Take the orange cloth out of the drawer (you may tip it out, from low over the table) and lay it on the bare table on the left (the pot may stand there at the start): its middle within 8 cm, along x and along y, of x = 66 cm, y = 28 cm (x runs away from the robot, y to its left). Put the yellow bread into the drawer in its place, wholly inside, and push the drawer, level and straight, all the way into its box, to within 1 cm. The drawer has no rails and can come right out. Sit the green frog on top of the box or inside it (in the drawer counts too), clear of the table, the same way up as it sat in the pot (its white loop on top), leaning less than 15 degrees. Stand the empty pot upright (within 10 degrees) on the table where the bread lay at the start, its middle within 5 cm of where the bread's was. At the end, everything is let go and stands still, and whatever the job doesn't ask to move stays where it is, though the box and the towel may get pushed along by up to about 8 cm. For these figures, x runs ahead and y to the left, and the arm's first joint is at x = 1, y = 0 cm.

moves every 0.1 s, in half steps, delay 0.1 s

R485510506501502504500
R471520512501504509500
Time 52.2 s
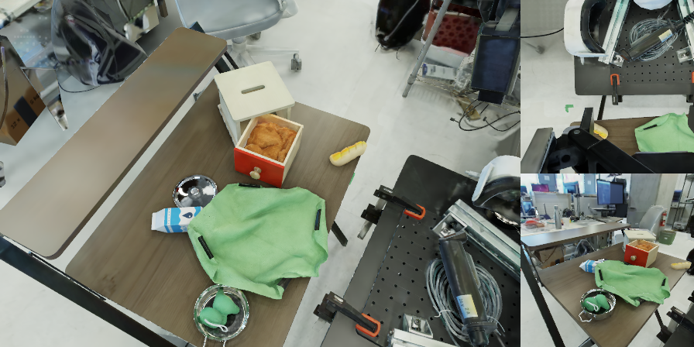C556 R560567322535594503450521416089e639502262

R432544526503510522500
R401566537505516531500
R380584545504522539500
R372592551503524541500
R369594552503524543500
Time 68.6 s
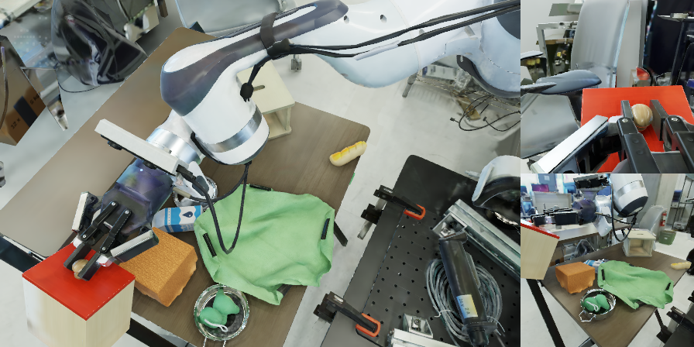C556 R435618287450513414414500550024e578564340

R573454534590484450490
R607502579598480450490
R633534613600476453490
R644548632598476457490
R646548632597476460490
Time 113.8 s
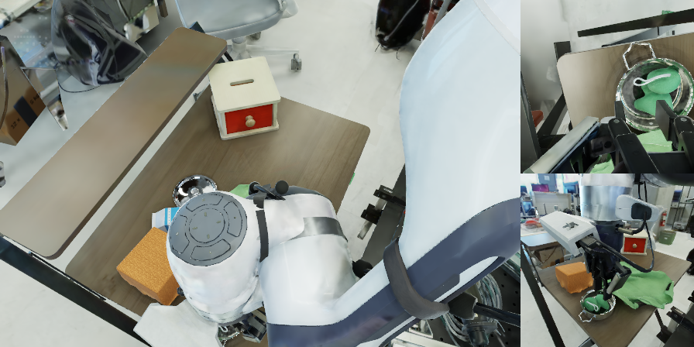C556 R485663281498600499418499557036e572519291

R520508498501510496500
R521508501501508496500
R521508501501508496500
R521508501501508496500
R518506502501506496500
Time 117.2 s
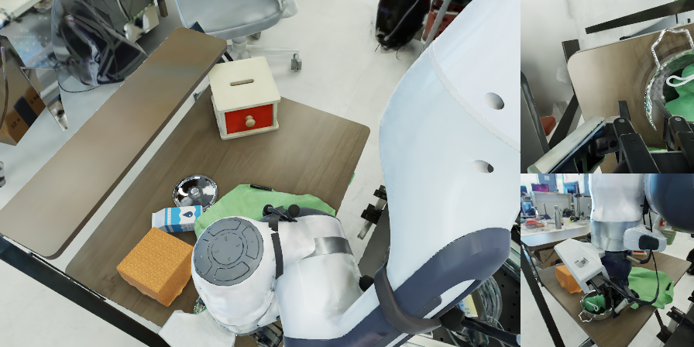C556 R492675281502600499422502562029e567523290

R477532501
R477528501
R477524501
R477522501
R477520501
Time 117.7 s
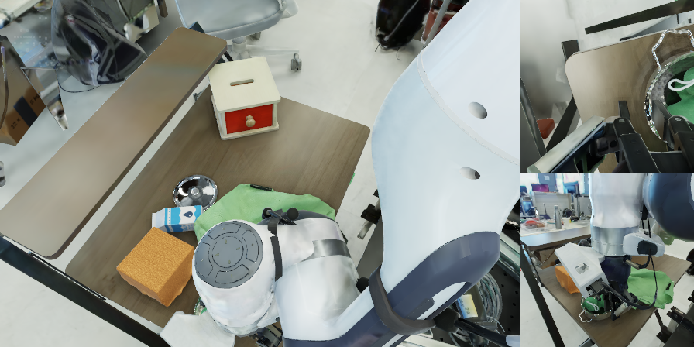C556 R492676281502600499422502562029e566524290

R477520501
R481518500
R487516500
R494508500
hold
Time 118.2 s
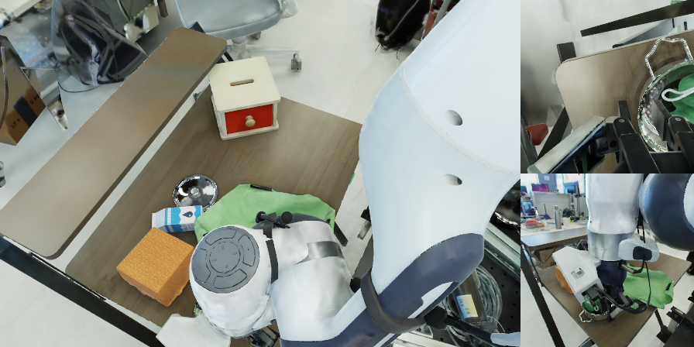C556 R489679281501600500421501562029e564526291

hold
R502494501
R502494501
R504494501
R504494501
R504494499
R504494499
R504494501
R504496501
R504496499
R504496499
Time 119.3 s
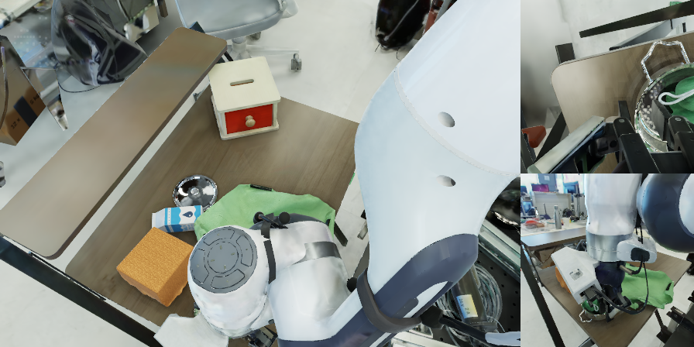C556 R488679281500600500421500562029e564527291

R506498500
R506498500
R507500498
R504500499
hold
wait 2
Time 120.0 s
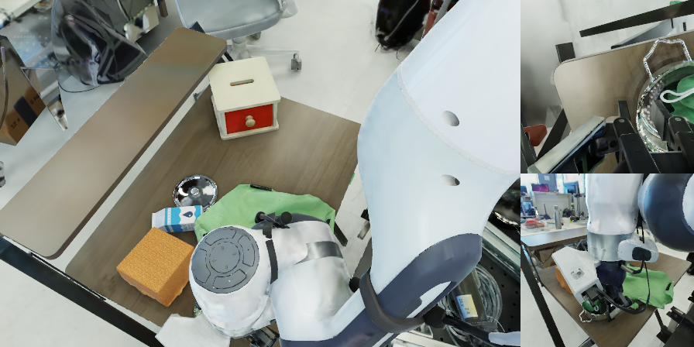C556 R489679281500600500421500562029e564526291

hold
R500500500500500500471
R501500498500500500471
R501500498500502500474
R501500498500502500485
R501500498500500500494
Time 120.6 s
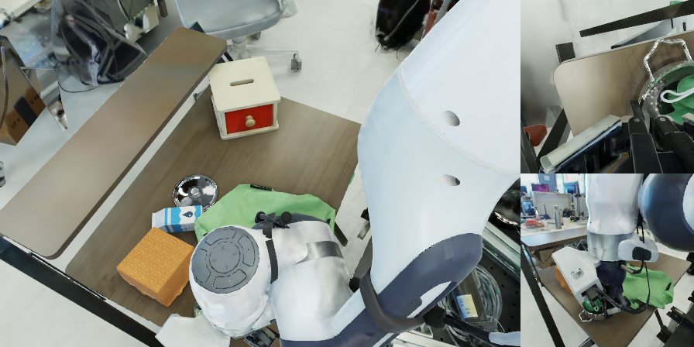C556 R489679281500600500421500562007e564526291

R501502498500500500494
R499500485500500500494
R497500470
R493492451
R492486436
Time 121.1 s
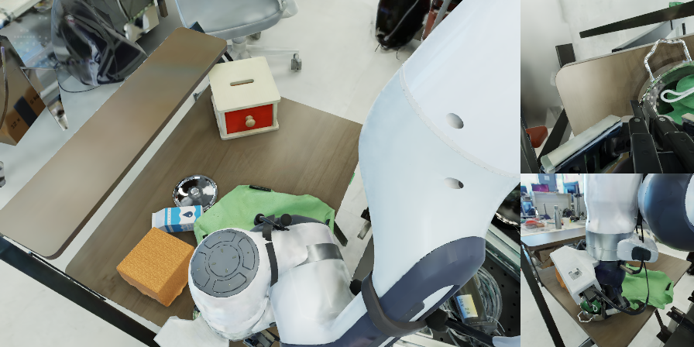C556 R489678278500600500421500562006e565525290

R492444449
R492404466
R506372502
R522354530
R558388580
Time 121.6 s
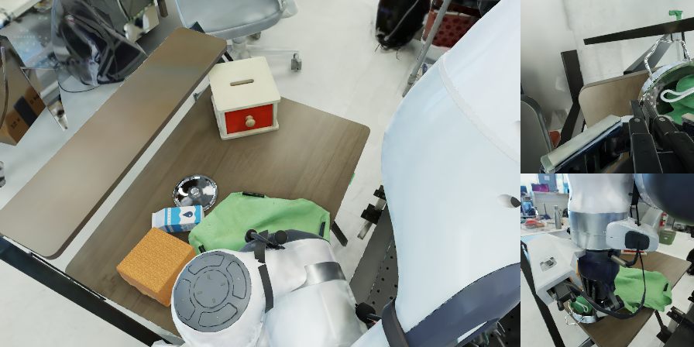C556 R487665272499600500422499563006e570519287

R587428621
R609468648
R615490656
R609496654
R601494653496496505495
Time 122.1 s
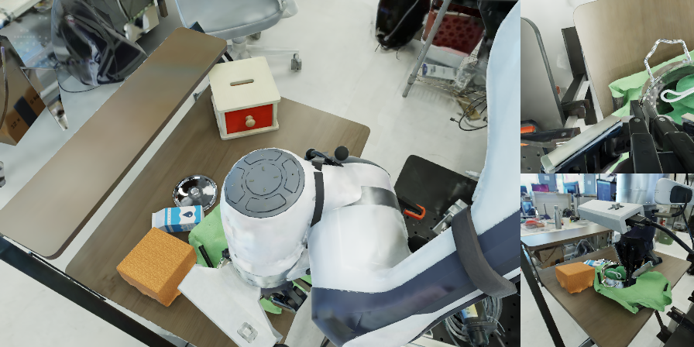C556 R505657297503600501422501563006e585510289

R597492652498496506495
R595490653498496506495
R595490653500496506495
R593490653500496506495
R592492655500496506495
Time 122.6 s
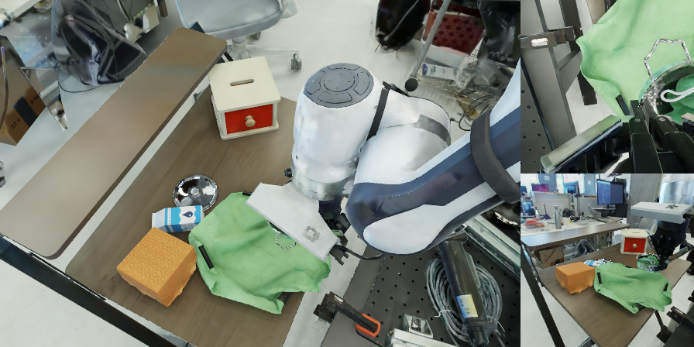C556 R523657323503600500423502563006e594507293

R590492656500496506495
R588498655500496506495
R588504655500496506495
R583522650500496506495
R576542647500496506495
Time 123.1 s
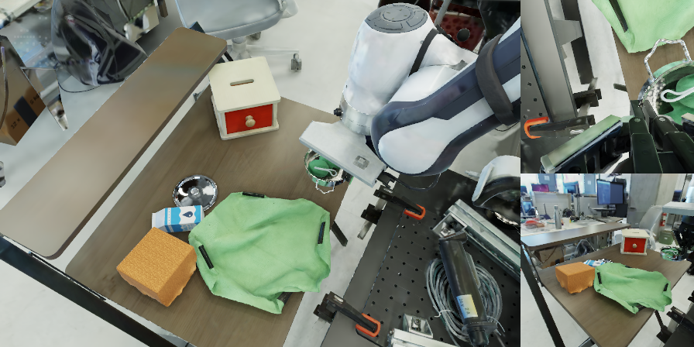C556 R545657353502600500423502564006e600507301

R561570634501496504495
R550596622499496504495
R524608588499494504495
R503612560499494504495
R487594540501494504495
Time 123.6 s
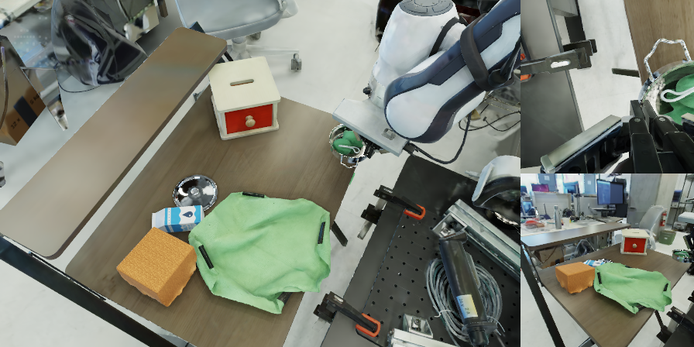C556 R557667369501600500423501564006e599512311

R482574530
R484546529
R486526529
R487514527
R489510528
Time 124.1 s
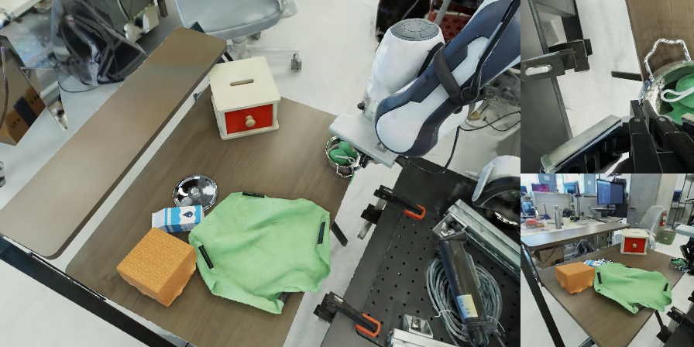C556 R556677370501600499423501563006e594518319

R490510524
R490510524
R493510521
R495510515
R498508508
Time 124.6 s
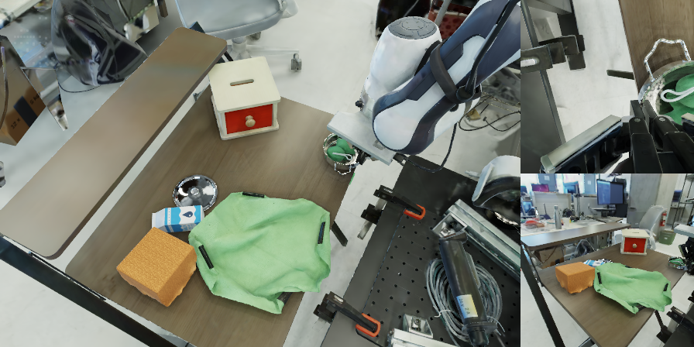C556 R555678373500600500421500562006e594519320

R499504502
R501504498
R502502494
R502502494
R502502494
R502502494
R502502494
R502502494
R502502494
R502502494
R502502494498502499520
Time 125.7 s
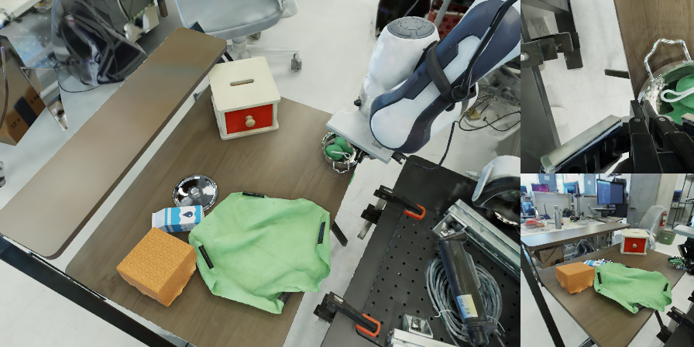C556 R555678374499600501421499562006e593520321

R502500494498502499520
R501500496498502499519
R500496500500500500509
R497472503
R496454505
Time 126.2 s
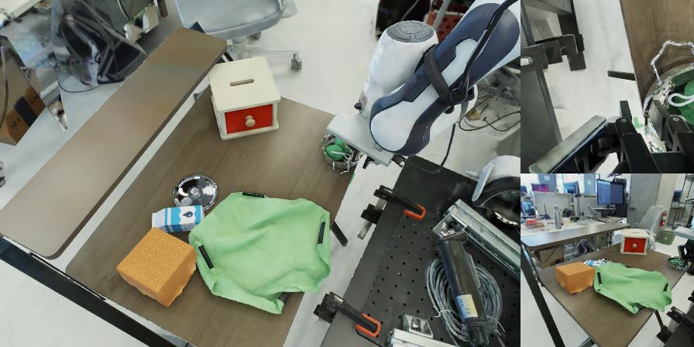C556 R556680372500600499422500562026e594519321

R487420513
R479388518
R460388533
R443400546501496498500
R448430544
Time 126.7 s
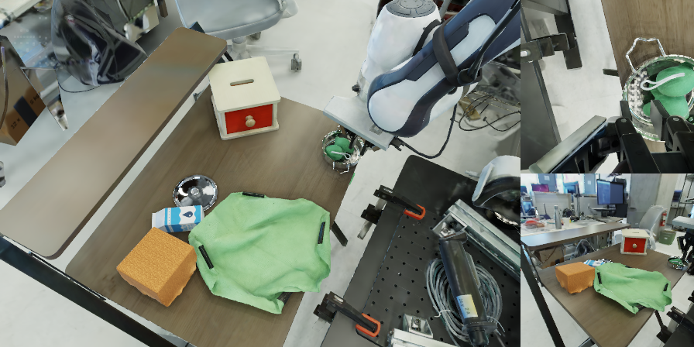C556 R551667377499600501421499562026e596516316

R455456536
R472478520
R484488510
R490494505
R491496501
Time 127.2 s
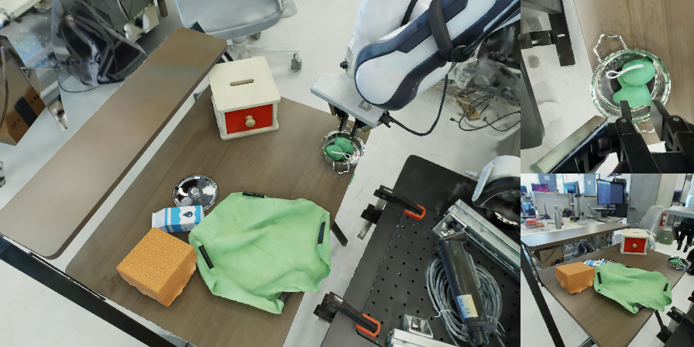C556 R546662381499600501421499561026e596514315

R491496503
R491496503
R492496504
R497498503
R501500504
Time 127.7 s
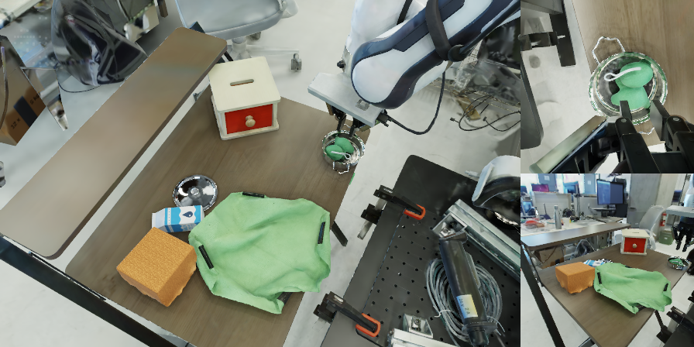C556 R545661381500600500420500560026e596514315

R503500503
hold
hold
hold
hold
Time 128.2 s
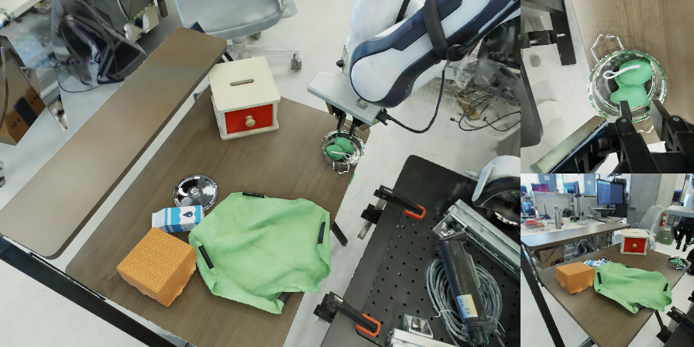C556 R545661381500600500421500561026e595515315

hold
R500518500499500502523
R499534502499500502523
R499556504500498500520
R496566507502498501510
R492556510
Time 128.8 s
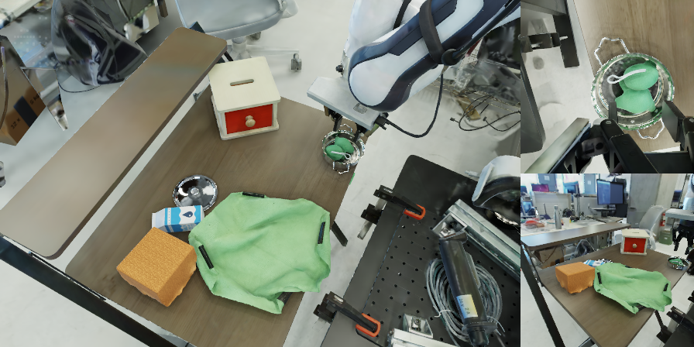C556 R546666380501600498421502561049e594517317

R492550512
R492542512
R494528513505498504500
R494526513505498504500
R494524513505498504500
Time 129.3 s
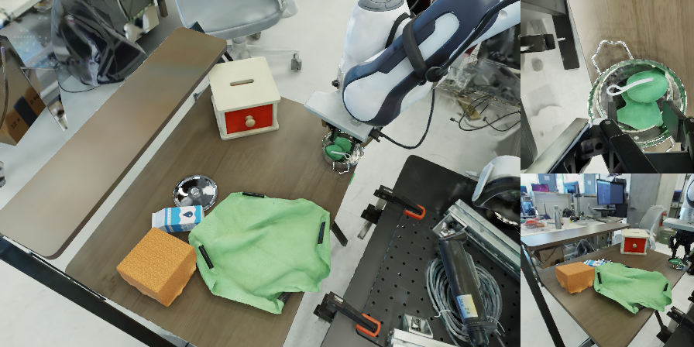C556 R546674380501600498421502561049e591521321

R494524511
R494520511
R495520509
R495520509
R495522509
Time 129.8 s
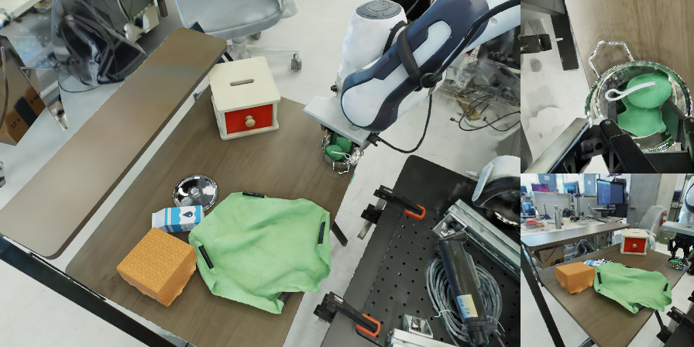C556 R546677381501600498421502561049e590523323

R495518509
R494512511
R494506511
R494504511
R495502509
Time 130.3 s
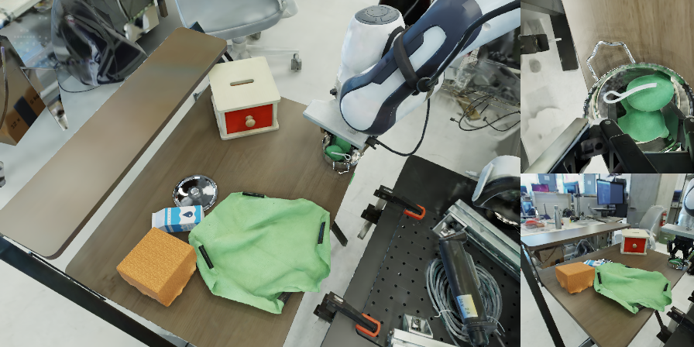C556 R545679381501600498421502561049e589525324

R496502507
R496502505
hold
hold
hold
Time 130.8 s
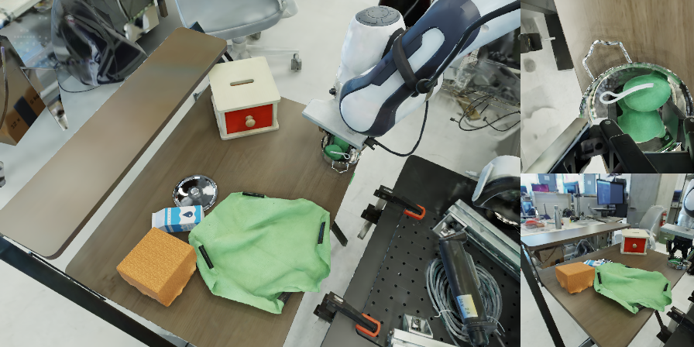C556 R544679382500600500421500561049e589525324

R504500499
R504500499
R505500497
R503500497
R503500497
